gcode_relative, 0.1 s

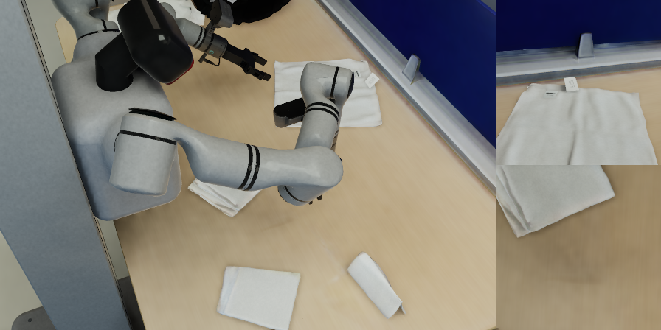R 352 -131 142, 0 0 -100, 99 10 0, 19. L 424 327 143, 80 -21 -56, -24 -97 2, 64. Camera -70 -785 1082, 25 62 -74, 93 -37 0

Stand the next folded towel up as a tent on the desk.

T1 G91 G1 X-3.8 Y13.4 Z-0.8 A0.0 B-0.2 C0.3 S19.7
